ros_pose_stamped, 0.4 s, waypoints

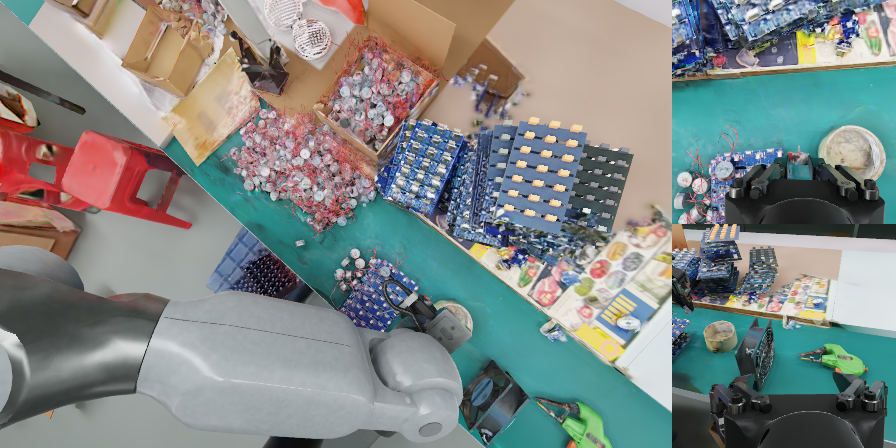R 290 -322 212, 77 23 -59, 28 -96 -2, 89. L 513 12 108, 22 -1 -98, -7 -100 -1, 24. Camera 559 113 719, -7 22 -97, 63 -75 -21
right_pose: {position: {x: 0.2898, y: -0.3223, z: 0.2115}, orientation: {x: -0.884, y: -0.122, z: -0.446, w: 0.070}}
right_gripper: {position: 0.0894}
left_pose: {position: {x: 0.5126, y: 0.0125, z: 0.1081}, orientation: {x: -0.993, y: 0.034, z: -0.110, w: 0.001}}
left_gripper: {position: 0.0236}

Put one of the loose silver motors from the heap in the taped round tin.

left_pose: {position: {x: 0.5253, y: -0.0496, z: 0.0963}, orientation: {x: -0.994, y: 0.026, z: -0.107, w: -0.001}}
left_gripper: {position: 0.0121}
